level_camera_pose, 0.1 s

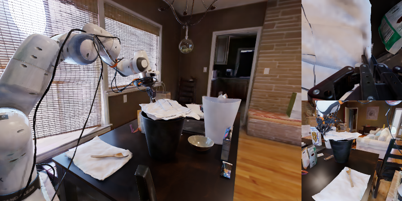R 21 227 1018, 27 96 10, -38 1 93, 9. Camera 541, 0 22 98, 100 -1 0
R505557505527596510462501593009

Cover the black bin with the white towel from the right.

R505559506529595512462500593000
